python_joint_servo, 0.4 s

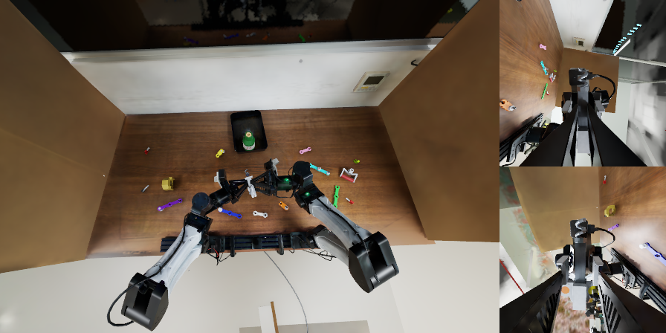R joints 24 69 30 25 -66 86, 211 10 252, 0 100 -10, -14 -10 -99, 46. L joints -24 49 12 38 37 -99, 221 38 249, 48 -87 0, 14 8 99, 13. Camera 28 26 910, 37 0 -93, -4 -100 -1
right.servo_j([0.416, 1.205, 0.521, 0.435, -1.148, 1.505])
right.gripper.move(0.046)
left.servo_j([-0.418, 0.851, 0.209, 0.662, 0.648, -1.726])
left.gripper.move(0.013)

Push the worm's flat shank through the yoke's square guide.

right.servo_j([0.418, 1.197, 0.516, 0.436, -1.119, 1.511])
right.gripper.move(0.000)
left.servo_j([-0.424, 0.850, 0.213, 0.657, 0.641, -1.726])
left.gripper.move(0.028)
